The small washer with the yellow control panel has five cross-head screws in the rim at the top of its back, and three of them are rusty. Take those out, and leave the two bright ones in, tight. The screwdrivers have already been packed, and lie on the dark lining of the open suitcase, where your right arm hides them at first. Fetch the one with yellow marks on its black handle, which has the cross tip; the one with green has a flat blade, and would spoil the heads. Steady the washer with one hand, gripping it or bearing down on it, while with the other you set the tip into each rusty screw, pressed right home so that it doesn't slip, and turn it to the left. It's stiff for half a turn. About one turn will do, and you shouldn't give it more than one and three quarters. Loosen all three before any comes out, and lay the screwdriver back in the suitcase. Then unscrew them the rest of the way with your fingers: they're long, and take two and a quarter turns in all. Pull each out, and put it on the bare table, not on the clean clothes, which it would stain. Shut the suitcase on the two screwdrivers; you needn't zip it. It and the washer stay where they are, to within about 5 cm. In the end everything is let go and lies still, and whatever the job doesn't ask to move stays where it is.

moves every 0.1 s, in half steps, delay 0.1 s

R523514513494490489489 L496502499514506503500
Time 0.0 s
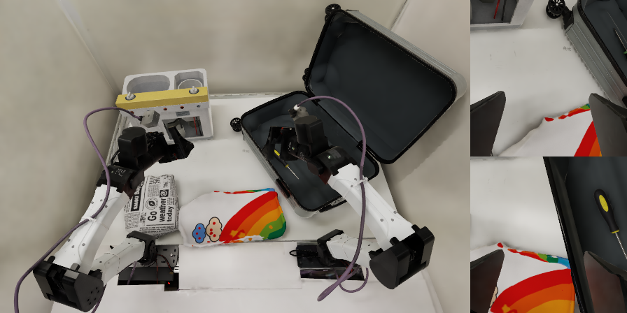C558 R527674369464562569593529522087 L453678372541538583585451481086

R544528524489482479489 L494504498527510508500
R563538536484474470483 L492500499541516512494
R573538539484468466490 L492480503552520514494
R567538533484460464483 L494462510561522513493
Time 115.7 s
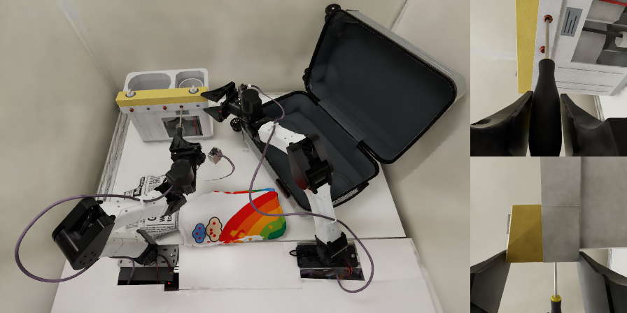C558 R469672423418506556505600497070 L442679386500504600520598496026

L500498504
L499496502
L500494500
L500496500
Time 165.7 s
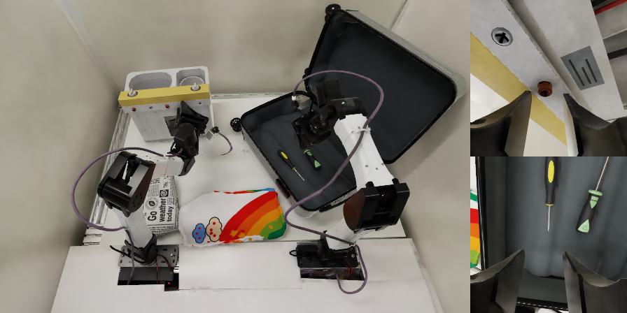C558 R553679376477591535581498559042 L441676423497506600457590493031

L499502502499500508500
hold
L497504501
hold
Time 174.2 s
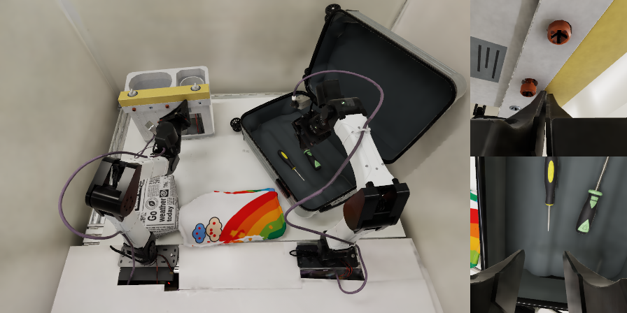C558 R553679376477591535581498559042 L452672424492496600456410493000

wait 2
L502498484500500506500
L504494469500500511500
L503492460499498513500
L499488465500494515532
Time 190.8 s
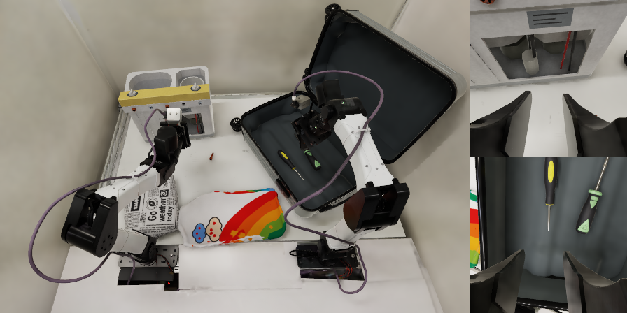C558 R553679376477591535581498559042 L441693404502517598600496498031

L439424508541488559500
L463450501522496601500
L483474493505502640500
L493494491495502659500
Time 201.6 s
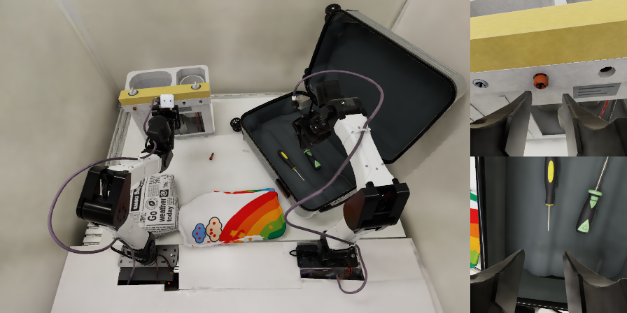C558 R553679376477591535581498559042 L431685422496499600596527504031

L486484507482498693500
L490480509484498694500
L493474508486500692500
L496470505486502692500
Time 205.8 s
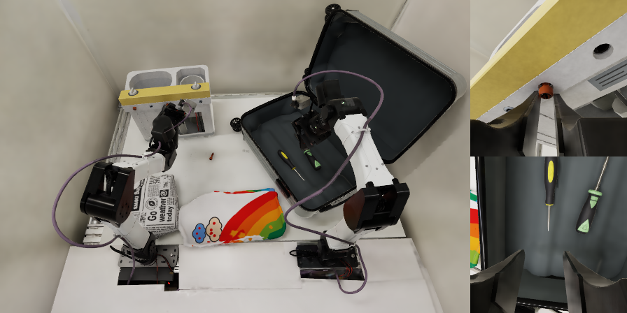C558 R553679376477591535581498559042 L429683424498498600587550502013

L503496493511498315490
L501496492511498315490
L501496492513498314490
L501496492513498314490
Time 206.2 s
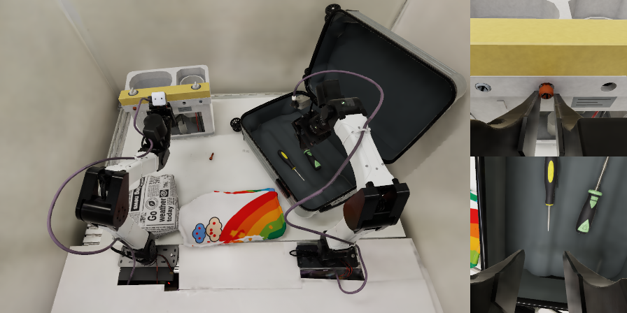C558 R553679376477591535581498559042 L433683424495496600596473503013

L499496491513498314490
L498496493513498316490
L497496492513498316490
L496498494514496316490
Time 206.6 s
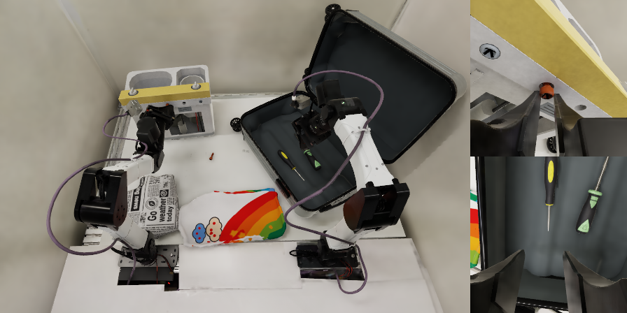C558 R553679376477591535581498559042 L436681424491496600546411501013

L494498493514496316490
L493498495514496318490
L493498495510496366520
L493500495507496412520
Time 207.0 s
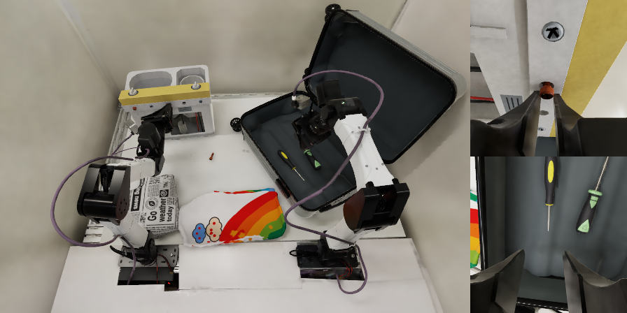C558 R553679376477591535581498559042 L436676424488499599469405495013

L493500497502496451518
L493492497504496474500
L494490498504496484500
L497492497504496489500
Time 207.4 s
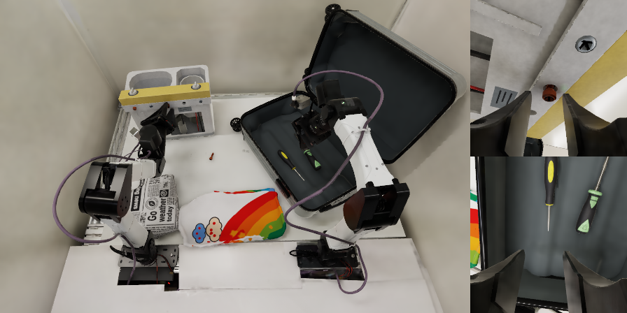C558 R553679376477591535581498559042 L435677424487502599453412496031

L499492497503496493500
L499494497500498539500
L503496499493500583500
L503496499490500623500
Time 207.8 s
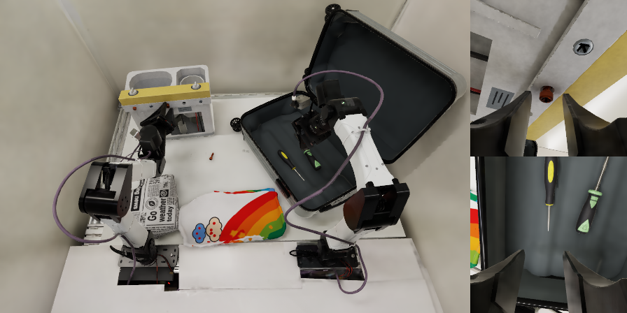C558 R553679376477591535581498559042 L435678424486501599459409495031

L503490499488502646500
L501480498488502656500
L499482502485502662500
L500482504484502666500
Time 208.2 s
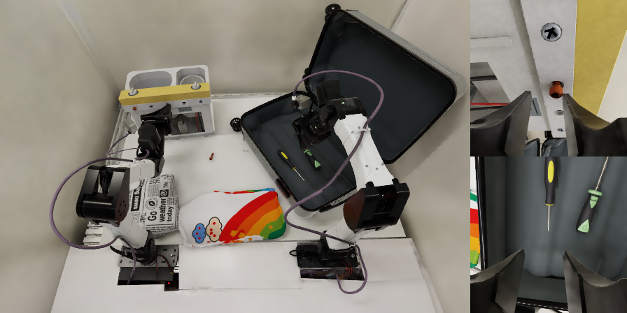C558 R553679376477591535581498559042 L435682423487498599522402501031

L499482504483502668500
L500484504485502642500
L497482503489502616500
L490476503494500575500
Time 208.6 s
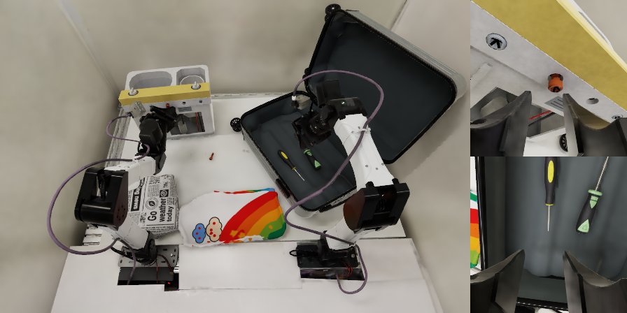C558 R553679376477591535581498559042 L435686423492498600577437506031

L490470503499500547500
L494464504502500529500
L498460506503500519500
L498456506506500513500
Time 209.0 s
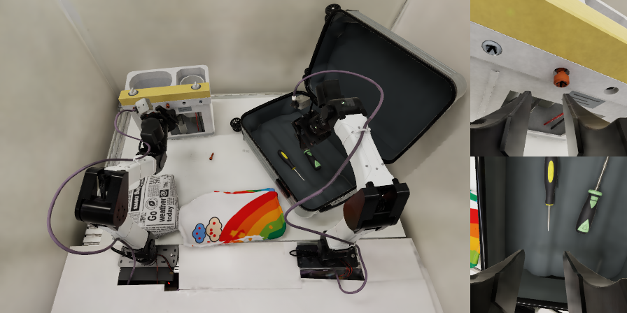C558 R553679376477591535581498559042 L433688422492500600587451507031

L500456504506500511500
L501460503506500507500
L502472501
L500490500
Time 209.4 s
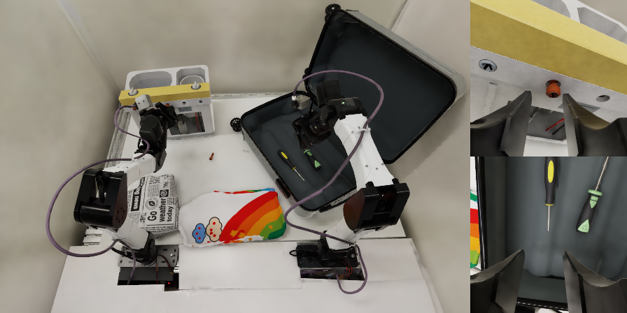C558 R553679376477591535581498559042 L433682423492497600589454506031

L500504500
L500510500
L500508500
L500506500
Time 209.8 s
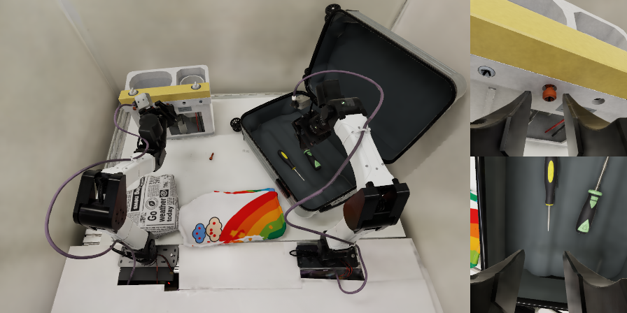C558 R553679376477591535581498559042 L433682423492497600589455506031

L500504500
L500504500
L500504500
L500504500
L500504500
L500504500
L503506503
L507506505
L507508505
L505506504
L502506505
L502506505
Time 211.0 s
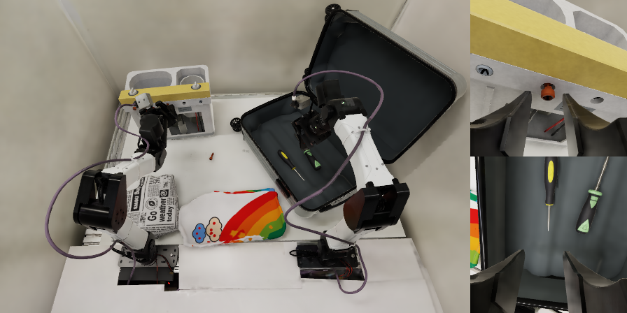C558 R553679376477591535581498559042 L433682423492497600589455506031

L502506505
L502506505
L500502504
L501496503
L502492501
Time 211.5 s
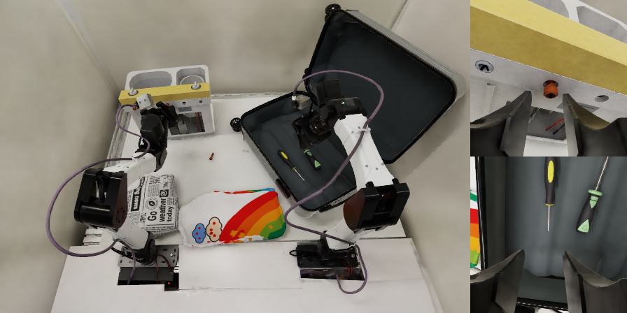C558 R553679376477591535581498559042 L433684423492499600589455507031

L502492501
L502492501
L499492502
L499494502
L499496502
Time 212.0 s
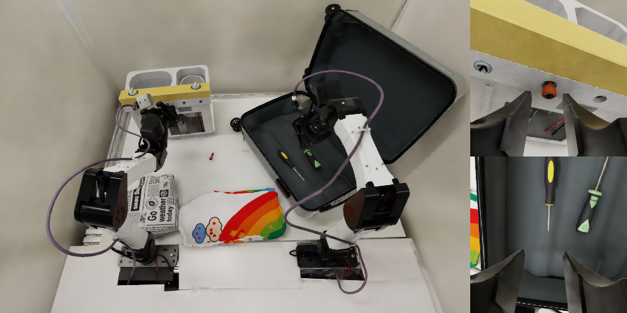C558 R553679376477591535581498559042 L433683424492498600589454506031

hold
hold
hold
hold
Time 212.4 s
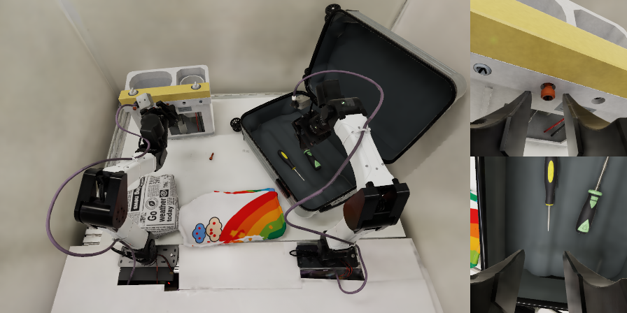C558 R553679376477591535581498559042 L433683424492497600589454506031

hold
L500502500499502502468
L500502500499502502468
L500502500499502502481
L498502499497500501488
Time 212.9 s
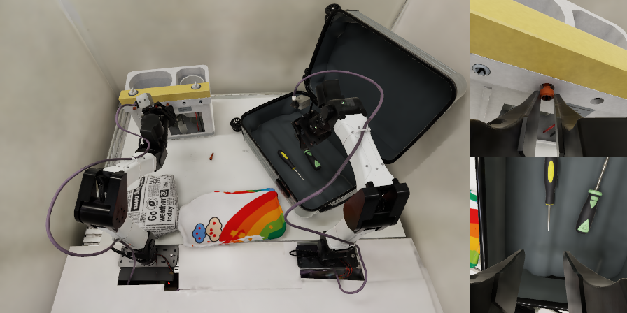C558 R553679376477591535581498559042 L434683424492497600589454506013

L498502499497500501488
L500502500497500501488
L500502496500500485490
L501502492502500468490
L501502492505500429490
L501502492510502392490
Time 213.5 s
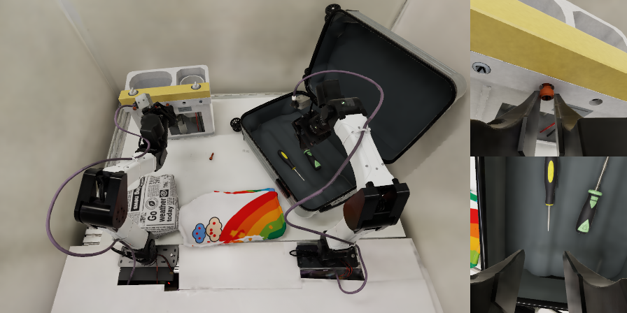C558 R553679376477591535581498559042 L434682424491497600584446507013

L501502492512502365490
L501502492516504351490
L501502492517502343490
L501502492518500341490
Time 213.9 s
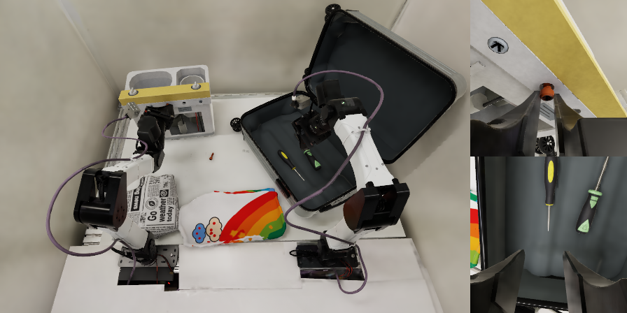C558 R553679376477591535581498559042 L436680424488499599536407503013

L501502492518500339490
L500502494517500337490
L501502487514500378490
L497502481509500422490
